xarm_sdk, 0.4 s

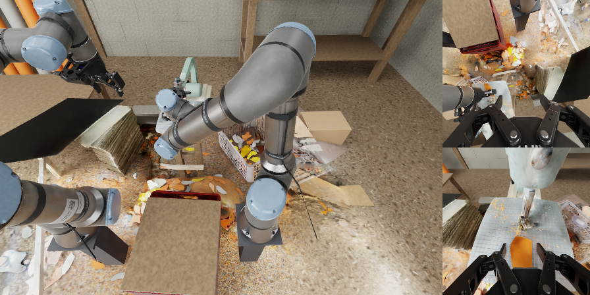R 470 -19 17, 56 0 -83, 0 -100 0, 72. L 371 201 245, 17 -4 -98, 25 97 0, 88. Camera -309 -191 738, 64 -2 -77, -2 -100 0
right.set_servo_cartesian([470.0, -18.6, 16.9, -179.9, -33.9, 0.1])
right.set_gripper_position(698)
left.set_servo_cartesian([371.1, 200.9, 245.5, 180.0, 10.0, 165.4])
left.set_gripper_position(849)

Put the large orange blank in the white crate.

right.set_servo_cartesian([471.3, -18.5, 12.1, -179.9, -33.9, 0.1])
right.set_gripper_position(701)
left.set_servo_cartesian([371.2, 201.0, 245.6, 180.0, 10.1, 165.4])
left.set_gripper_position(846)
